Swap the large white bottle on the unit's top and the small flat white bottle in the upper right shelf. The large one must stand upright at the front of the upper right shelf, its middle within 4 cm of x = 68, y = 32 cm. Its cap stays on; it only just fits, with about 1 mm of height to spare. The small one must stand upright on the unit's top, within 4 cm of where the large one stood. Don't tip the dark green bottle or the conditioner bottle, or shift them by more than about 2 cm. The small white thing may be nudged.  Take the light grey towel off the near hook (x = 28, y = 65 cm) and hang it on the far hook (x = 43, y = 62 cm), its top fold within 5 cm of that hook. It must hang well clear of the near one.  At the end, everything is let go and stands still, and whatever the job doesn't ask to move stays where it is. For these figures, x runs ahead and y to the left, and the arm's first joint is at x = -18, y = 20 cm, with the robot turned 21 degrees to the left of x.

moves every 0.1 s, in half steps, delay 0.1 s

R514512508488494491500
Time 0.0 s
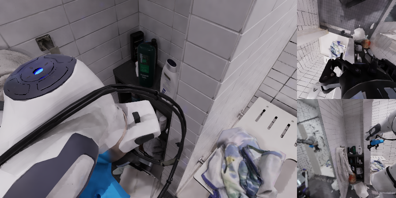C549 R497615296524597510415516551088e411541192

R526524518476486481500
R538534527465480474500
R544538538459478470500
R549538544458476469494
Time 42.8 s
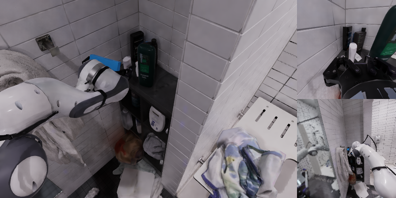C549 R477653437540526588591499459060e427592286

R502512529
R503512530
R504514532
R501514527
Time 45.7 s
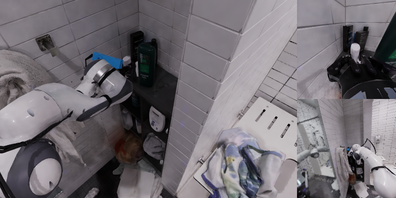C549 R478654441541526587591500458031e430602288

hold
R496502502
R496502502
hold
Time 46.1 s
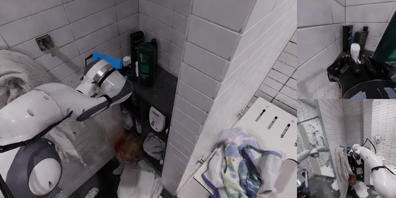C549 R478655441541526587591500458031e430602288

hold
hold
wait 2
R498488492
R494474485
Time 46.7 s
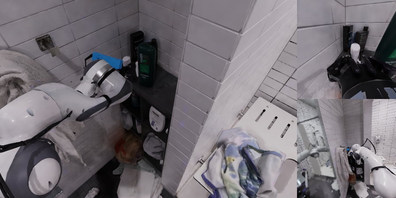C549 R478655441541526587590501457031e429600288

R487468459
R479466436499502498490
R479470411497506499490
R479476395496508497490
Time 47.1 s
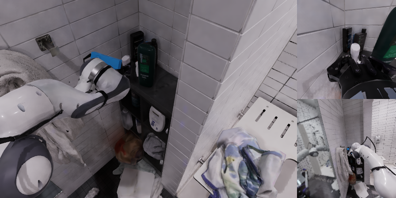C549 R476650437542524587590502456031e425592286

R487484411495506498490
R512490409496510497490
R534490408497512499490
R540492423499512498490
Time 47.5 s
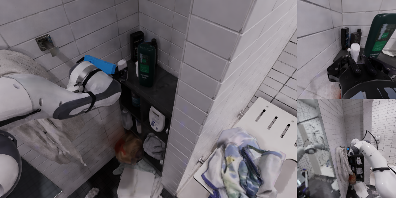C549 R476649425546526585588501452031e420578280

R551490426499512498490
R557488430500512496490
R564486433500514496490
R567486431501514497490
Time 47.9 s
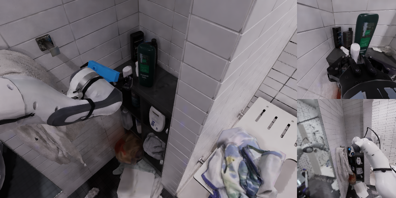C549 R484650414552527581584501445031e420572276

R570484432501514497490
R568484433501514497490
R573484437501514497490
R577484441501516497490
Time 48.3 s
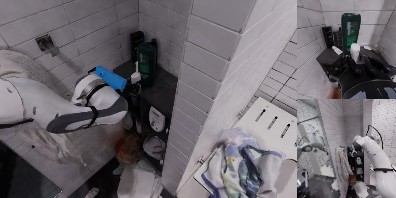C549 R494650404559527576579500439031e421568273

R571484454504514498490
R578486468504512498490e526496493
R589488479502512499490
R574488489502508499490
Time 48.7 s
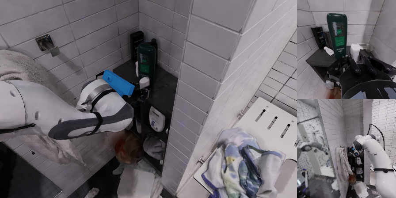C549 R504650397564527572575500434031e423566271

R582490500502508499490
R586492514502506499490
R572494522
R574502530499504498490
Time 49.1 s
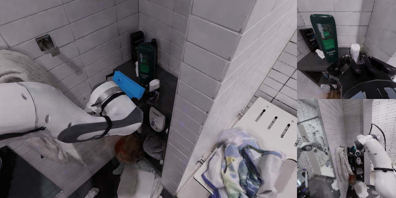C549 R514648394567526569572501430031e426567271

R569510535
R563512536
R558516539
R549516539
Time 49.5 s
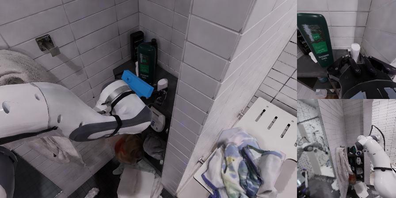C549 R522649395569525568571500429031e430571274

R539516538
R530518534
R524520530
R519520526
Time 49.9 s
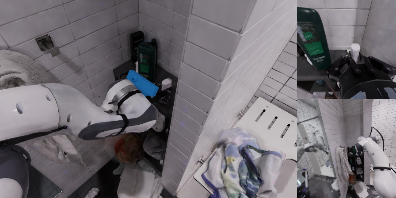C549 R525651397569525568571499429031e432574276

R517520523
R516520521
R518520520
R518514520
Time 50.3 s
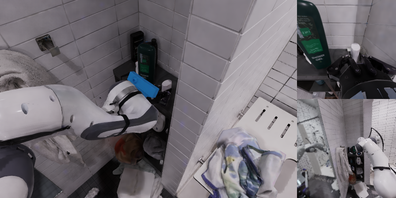C549 R525654398568526568571500429031e432576277

R518508520
R518504520
R518502520
R515500519
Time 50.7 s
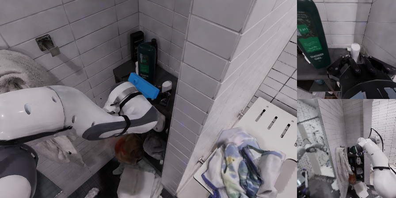C549 R526655398569526568570500429031e433577277

R509500516
R502500512
R498500508
R496500505
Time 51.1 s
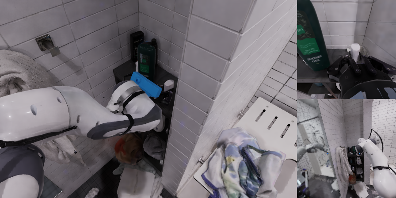C549 R528655400568526569571500430031e435579278

R496500500
R496500497
R496500497
R496500497
R496500497500502500530
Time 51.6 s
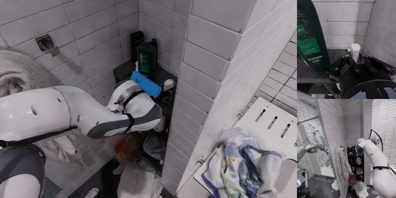C549 R528655400568526569571500430031e435580279

R496500497500502500530
R496500497500502500530
R498498496500502500522
R500498496500502500510
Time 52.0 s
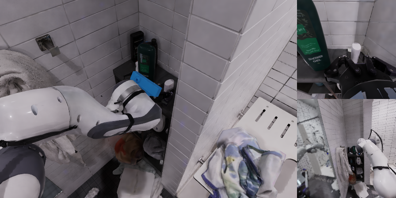C549 R527655401568526569571500430061e435580279

R500498496
R502498495
R502496495
R503496496
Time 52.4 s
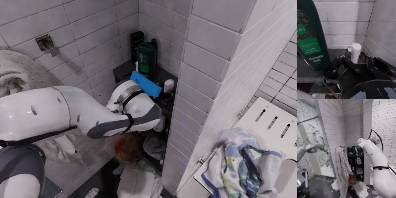C549 R527656401568526569571500430060e434580279

R503496496
R501496497
hold
R479492478
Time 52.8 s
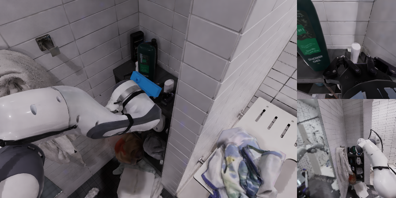C549 R528655400568526568571500429060e434579278

R458486457
R438478438
R425468425
R423464419517512511500
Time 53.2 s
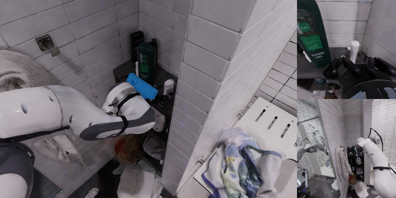C549 R522655395569527567570499429060e430573275

R429462416530526522500
R437462414542540531500
R443464413547546536500
R447462413546548538500
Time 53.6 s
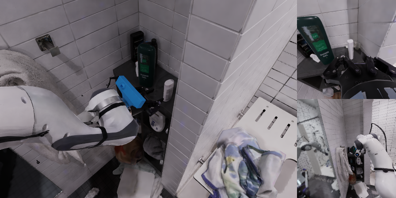C549 R512651384577526559555520419060e424563268

R452460412547550540500
R457456414546552541500
R457454414545552539500
R458452416543552540500
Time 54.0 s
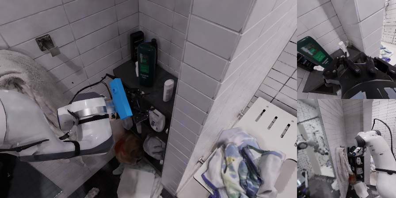C549 R507647371585532542524546415060e420555259

R456450417541552541500
R456448419539552542500
R456444419538552543500
R455442422536550544500
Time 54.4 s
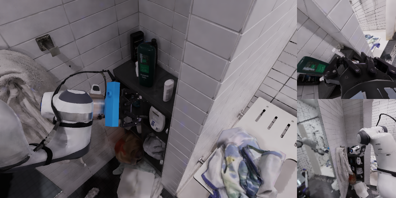C549 R501643359585546524487563424060e420548248

R453440423532550546500
R452438426529548548500
R450436430527548549500
R447434433527546549500
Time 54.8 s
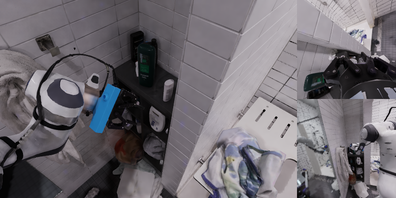C549 R494638347575566509450564442060e421543237

R446434436525546550500
R444434440524544553500
R441434443523544554500
R440430449523542554500
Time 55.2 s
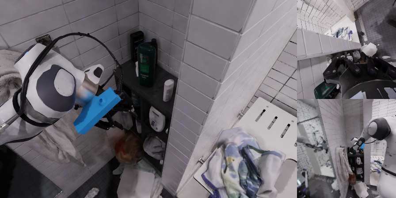C549 R485632337553585501421550465060e423540225

R444428453523540554500
R445426462522540556500
R444424465523538558500
R441424471523538558500
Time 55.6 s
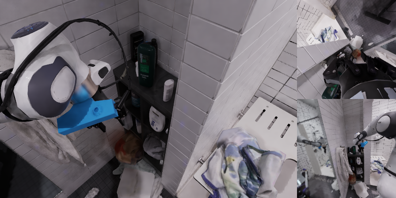C549 R474625329522598502403522488060e425539215

R438424475521536559500
R434424479521534559500e505502443
R432426485521534559500e503504443
R432426489521532559500
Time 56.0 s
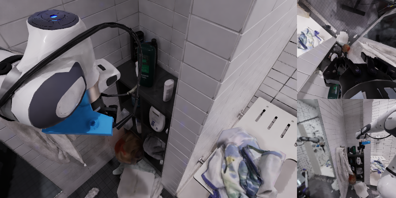C549 R461618326488599511401487507060e427539206

R431432490522532561500
R430436493522532561500
R425440493523532563500
R421442498523530563500
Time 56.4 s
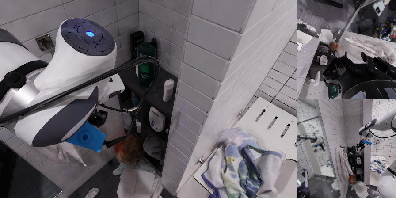C549 R449610326457587526413453516060e429540199

R418442504524530564500
R416444514526532563500
R416448521526532563500
R416452526528530562500
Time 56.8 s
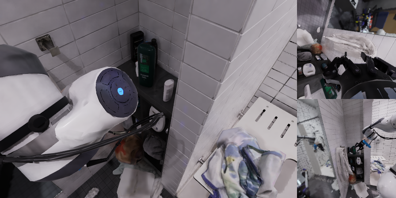C549 R435604328434562542439423519060e432542191

R418456529530528563500
R422458536532528562500
R425462539531528561500
R431466545531528561500
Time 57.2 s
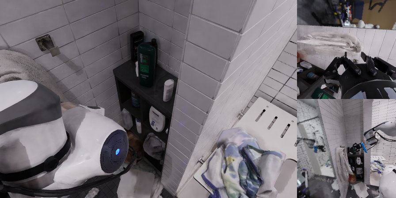C549 R421600335425528560473404512060e438545187

R435468552530528559500
R462472535521520539500
R486478519512512518500
R508472510506508503500
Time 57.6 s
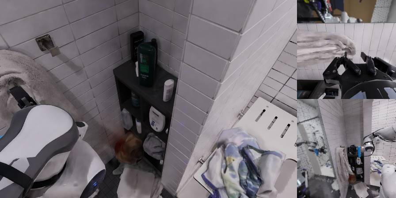C549 R411600340428502569500400503060e444546189

R518466508506506499500
R519468506505504497500
R516468505505504497500
R515472506505504497500
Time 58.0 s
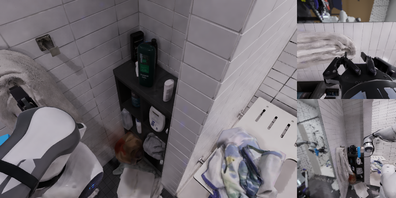C549 R412598341429500570501400502060e445547189

R511480503
R503490501
hold
R498506501
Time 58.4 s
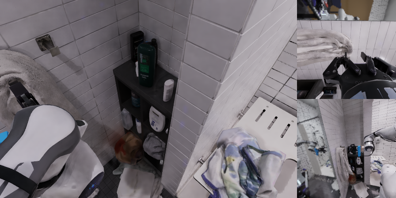C549 R413595341430499571500400499060e446548187

R500506500
R500508500
R500508500
R500508500
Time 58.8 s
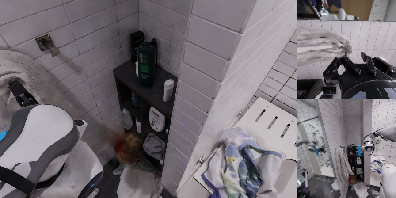C549 R413595341430499571500400499060e446548187

R498508501
R498508501
R498508501
R498508501
R498506501
R500504500
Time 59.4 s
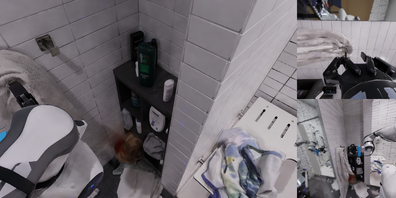C549 R413596341430500571500400500060e445548187

hold
hold
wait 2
R479498521
R461500542
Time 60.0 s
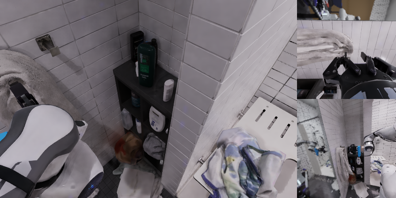C549 R413596341430500571500400500060e445547189

R445500562
R436500579
R451500568
R457500567
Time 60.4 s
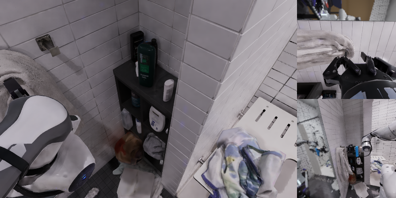C549 R405597347429501570499400500060e443545195

R465496560
R472492552
R473490547
R475490541
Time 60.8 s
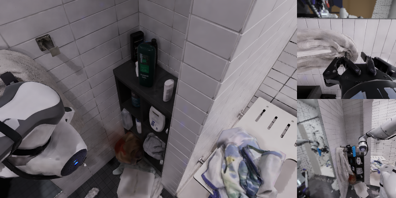C549 R400598353428502570499400501060e439542203

R476488539
R478488535
R484490529
R486490528
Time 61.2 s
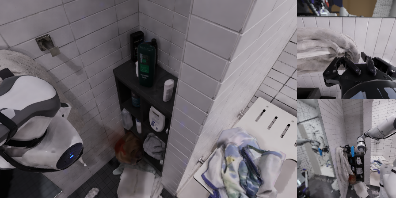C549 R397598356428502570498400501060e437541206

R486488528
R484488529
R482488530
R485488527
